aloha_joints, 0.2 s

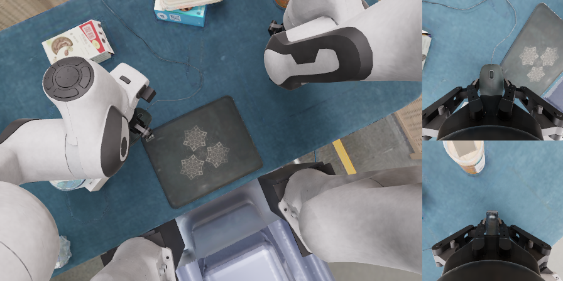R joints -5 -2 -7 -160 -12 162 1, 383 -332 76, 4 -8 -100, -72 -69 2, 26. L joints -6 -8 -17 -161 -4 152 -8, 339 112 96, -2 2 -100, -83 -56 1, 57. Camera 156 -29 799, 10 -3 -99, -37 -93 -1
[-0.112, -0.141, -0.294, -2.813, -0.071, 2.650, -0.143, 0.67, -0.089, -0.030, -0.128, -2.796, -0.215, 2.819, 0.009, 0.31]

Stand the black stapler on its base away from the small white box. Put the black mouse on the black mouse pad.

[-0.266, -0.223, -0.428, -2.905, -0.206, 2.695, -0.320, 0.49, -0.183, -0.126, -0.232, -2.911, -0.260, 2.876, -0.152, 0.00]
